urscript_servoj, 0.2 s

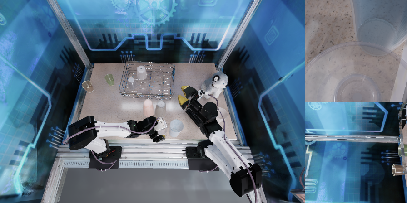R joints 20 41 24 21 -19 90, 268 -151 297, 78 62 7, 7 3 -100, 92. L joints -69 84 37 2 0 0, 131 -44 73, 24 -65 -72, -94 -35 0, 93. Camera -170 1 957, 50 1 -87, 1 -100 0
servoj([0.3424, 0.7152, 0.4164, 0.3697, -0.3324, 1.5719]) # right
rq_move(3) # right
servoj([-1.2092, 1.4690, 0.6448, 0.0317, 0.0061, -0.0034]) # left
rq_move(1) # left

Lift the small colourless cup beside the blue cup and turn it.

rq_move(0) # right
servoj([-1.2057, 1.4888, 0.6543, 0.0444, 0.0115, -0.0044]) # left
